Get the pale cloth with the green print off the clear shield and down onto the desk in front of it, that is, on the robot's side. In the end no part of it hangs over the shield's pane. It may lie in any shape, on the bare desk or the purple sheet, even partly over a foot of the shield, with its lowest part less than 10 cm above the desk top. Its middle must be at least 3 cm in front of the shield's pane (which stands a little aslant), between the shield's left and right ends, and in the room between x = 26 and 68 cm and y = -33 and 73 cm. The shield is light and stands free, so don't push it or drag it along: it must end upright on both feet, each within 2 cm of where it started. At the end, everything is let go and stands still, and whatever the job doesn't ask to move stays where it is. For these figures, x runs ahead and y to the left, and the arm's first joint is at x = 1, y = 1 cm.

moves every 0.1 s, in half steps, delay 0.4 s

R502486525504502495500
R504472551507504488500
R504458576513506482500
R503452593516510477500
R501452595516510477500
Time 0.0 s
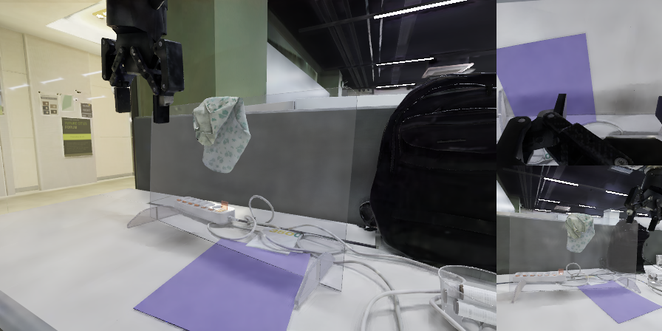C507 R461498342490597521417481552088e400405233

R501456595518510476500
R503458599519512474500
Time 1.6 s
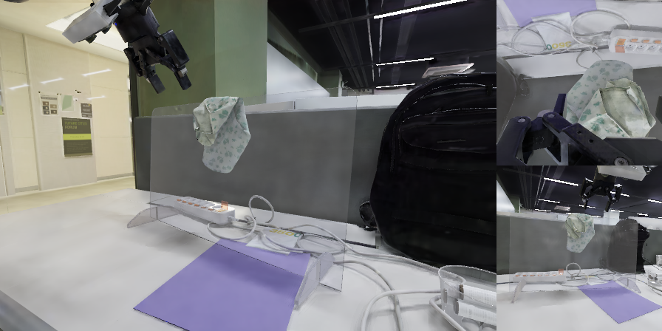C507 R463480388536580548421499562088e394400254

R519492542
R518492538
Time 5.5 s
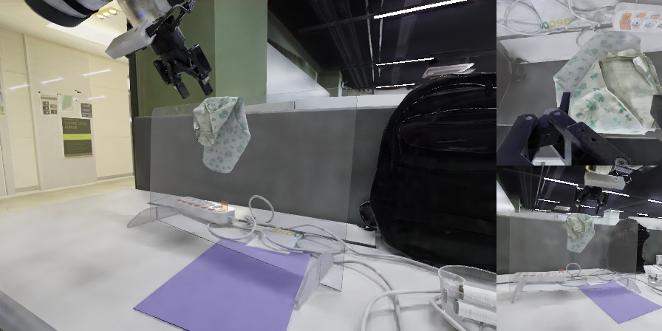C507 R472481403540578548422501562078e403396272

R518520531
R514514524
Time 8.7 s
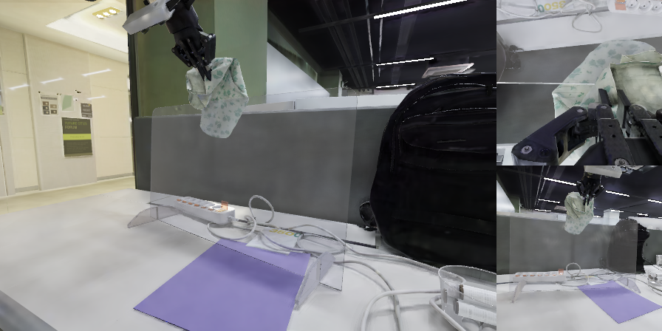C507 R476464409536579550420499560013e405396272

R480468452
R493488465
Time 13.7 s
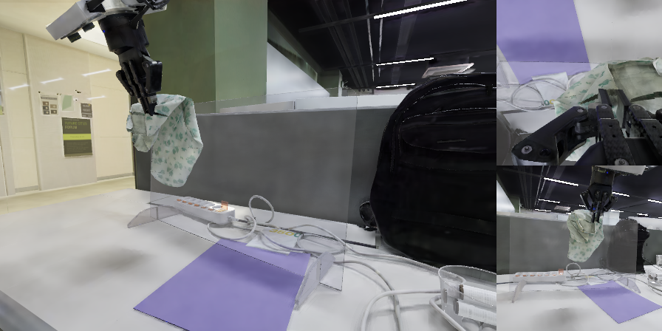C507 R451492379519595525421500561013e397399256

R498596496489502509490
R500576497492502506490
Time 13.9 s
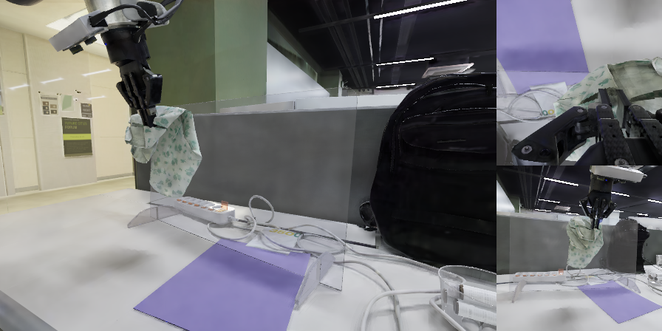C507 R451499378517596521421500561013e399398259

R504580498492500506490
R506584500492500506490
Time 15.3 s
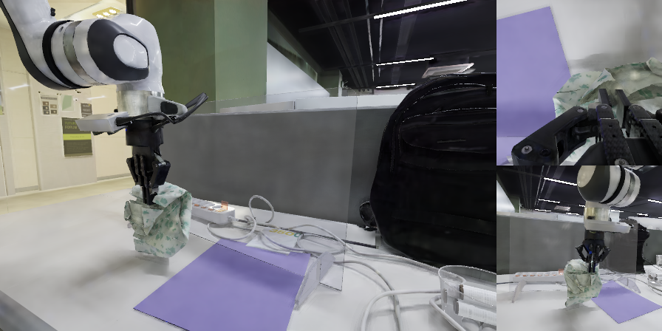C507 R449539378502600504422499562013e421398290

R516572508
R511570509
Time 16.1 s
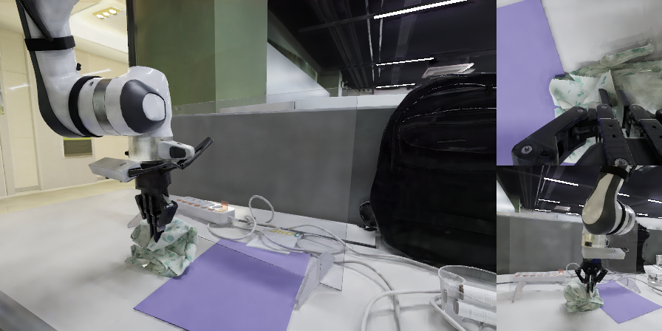C507 R451560380501600502422499563013e435407306

R503448497503498497524
R496412486503498497535
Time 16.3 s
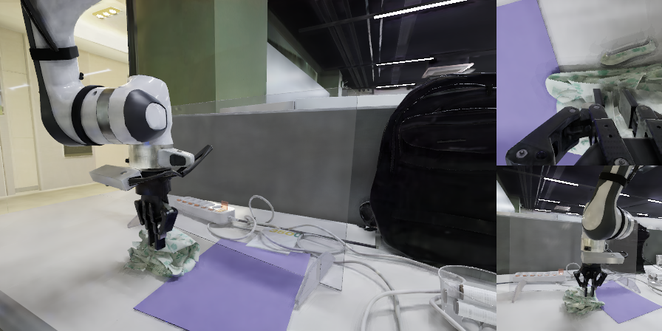C507 R451563380501600502422499562029e436408309

R491380474500496497525
R485364459498496496517
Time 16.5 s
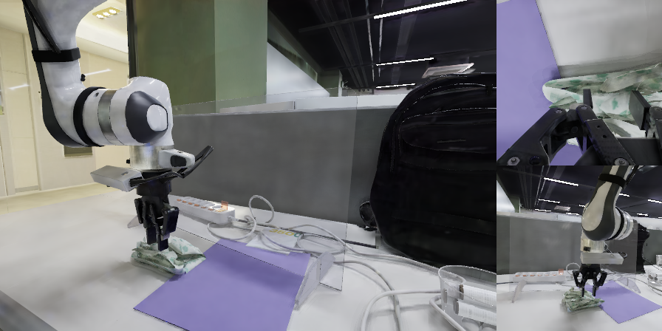C507 R451563381501600502422499562047e437409309

R479362444498496496508
R479378435497496495500
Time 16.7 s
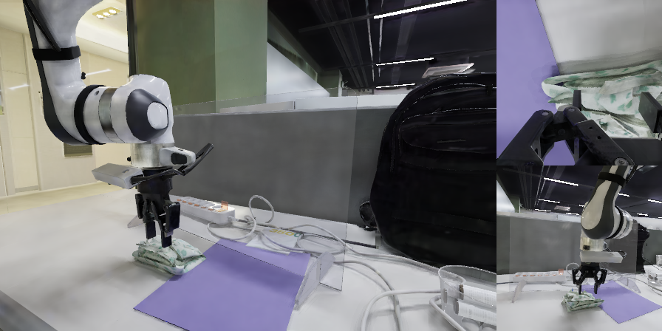C507 R451561382501600503422499563066e436408308

R478398430497496495500
R486432439498496496500
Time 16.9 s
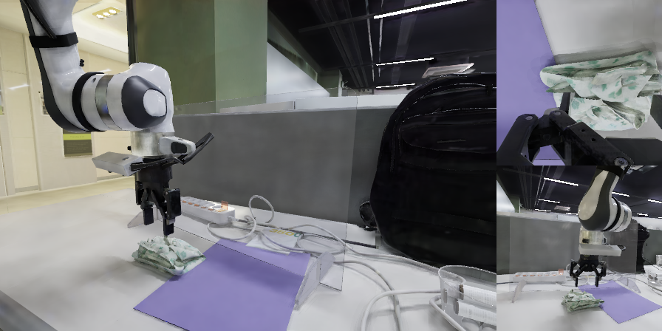C507 R450554383500600504423498563084e433405304

R493462450498496496500
R497484461
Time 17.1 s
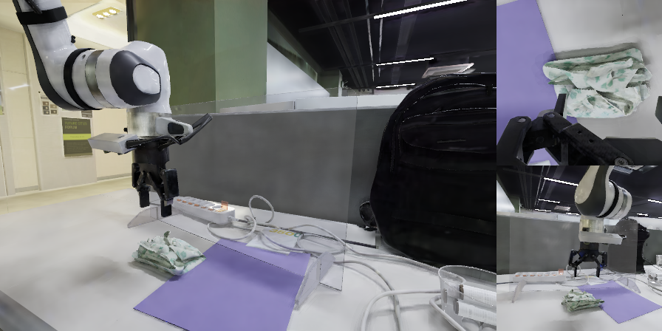C507 R449545382500600504423498563088e427401297

R497496466
R496498471
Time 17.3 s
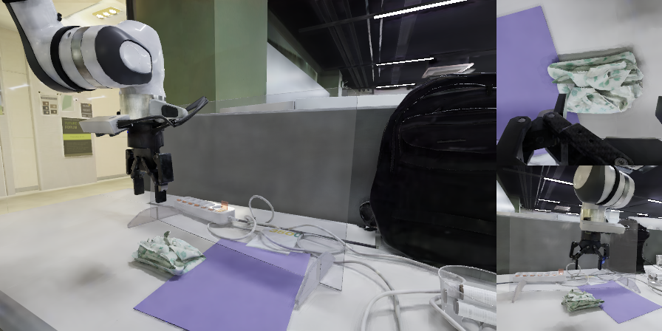C507 R447538380501600503423498563088e421398291

R498498475
R498494477
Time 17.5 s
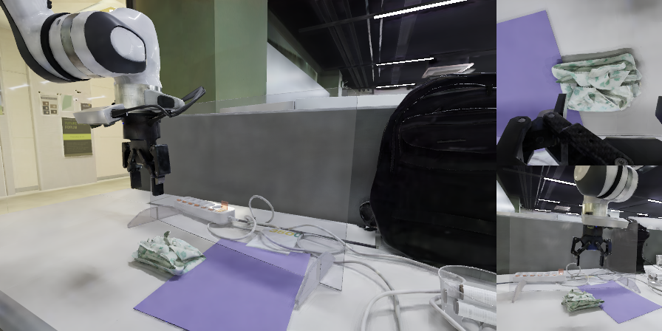C507 R447535378502600504423499563088e418397287

R500492484
R499494492
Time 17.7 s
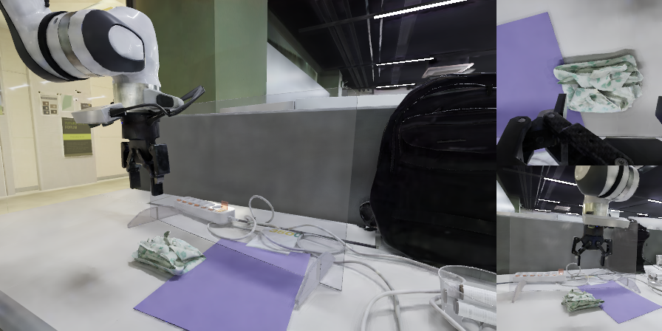C507 R447535377502600503422499563088e418397286

R500496497
hold
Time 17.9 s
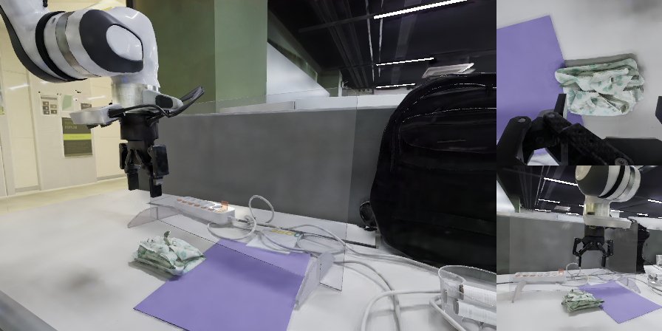C507 R447535376502600503422500562088e417397286

hold
R500504503
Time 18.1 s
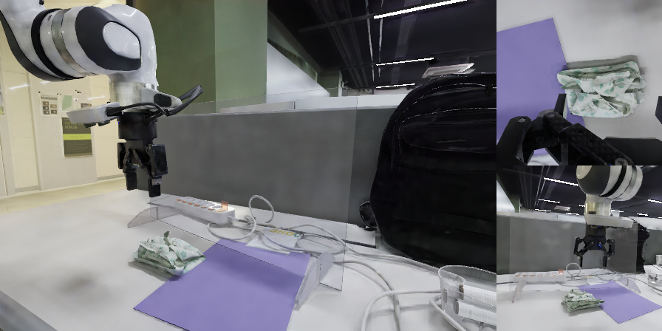C507 R446534374502600503422500562088e416397285

R500504503
R500504503
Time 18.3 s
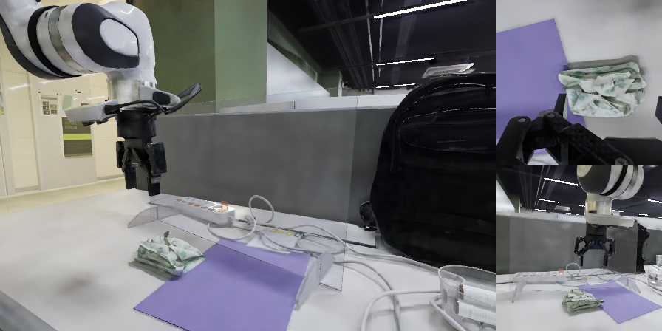C507 R446534374503600503421500562088e416396284

R500504503
R500504503
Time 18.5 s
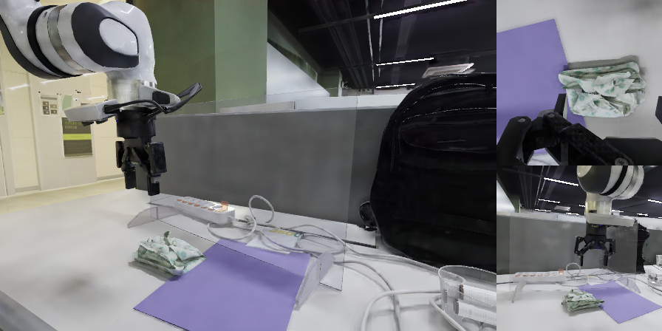C507 R446534374503600503421500562088e416396284

R500504503
R500502503
R502502504
R502502504
R502500504
R500500506
R500498506
R500498506
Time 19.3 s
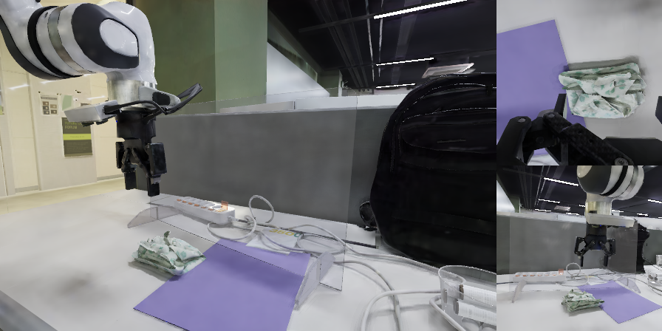C507 R446534374502600502421500562088e416396284

R502498504
hold
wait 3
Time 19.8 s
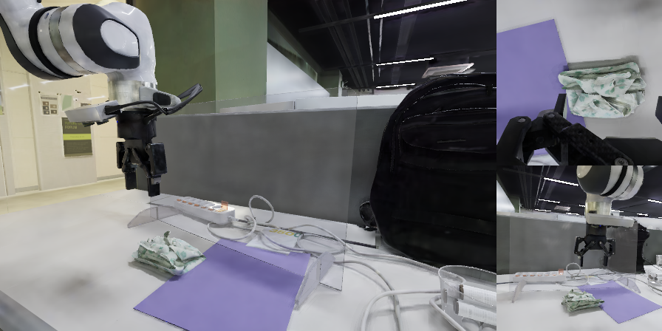C507 R446534374502600503421500562088e416396284

hold
hold
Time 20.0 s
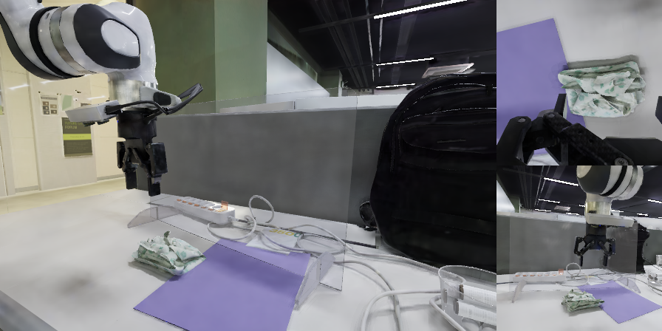C507 R446534374502600503421500562088e416396284

hold
hold
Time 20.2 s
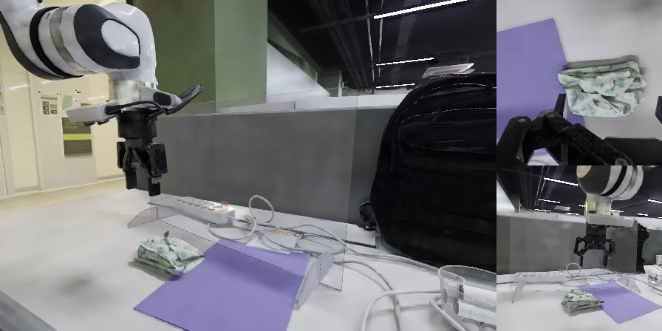C507 R447534374502600503421500562088e416396284

hold
hold
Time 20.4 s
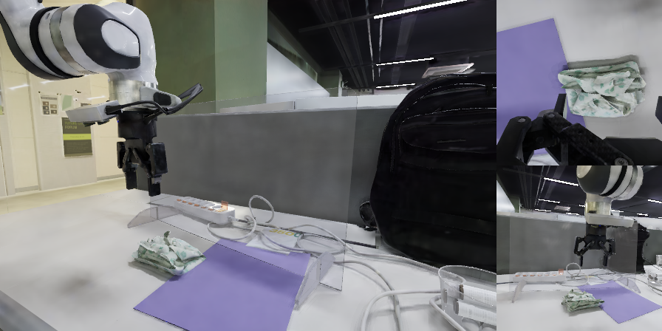C507 R447534374502600503421500562088e416396284

hold
hold
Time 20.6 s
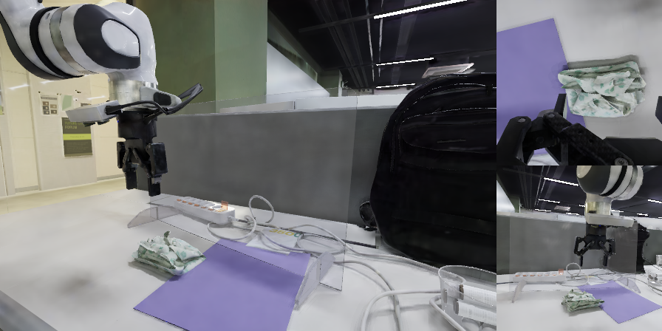C507 R447534374502600503422500562088e416396284

hold
hold
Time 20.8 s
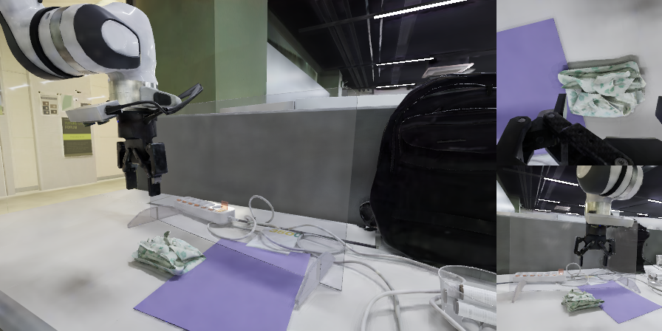C507 R447534374502600503422500562088e416396284

done
